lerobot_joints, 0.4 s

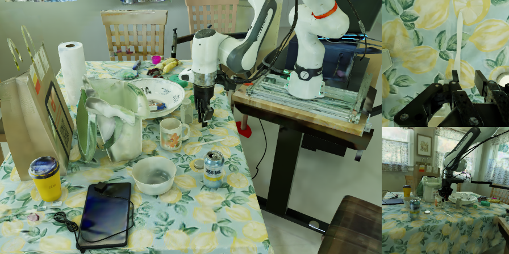R joints -17 25 -8 -118 6 144 11, 536 -250 108, 0 0 -100, 64 77 0, 30. Camera 1551 262 830, -73 -41 -55, -49 87 1
{"j1.pos": -17.2, "j2.pos": 25.3, "j3.pos": -8.0, "j4.pos": -118.3, "j5.pos": 5.5, "j6.pos": 144.4, "j7.pos": 10.8, "grip.pos": 34}

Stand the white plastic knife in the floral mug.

{"j1.pos": -18.0, "j2.pos": 31.9, "j3.pos": -7.0, "j4.pos": -116.9, "j5.pos": 6.7, "j6.pos": 149.4, "j7.pos": 10.0, "grip.pos": 34}
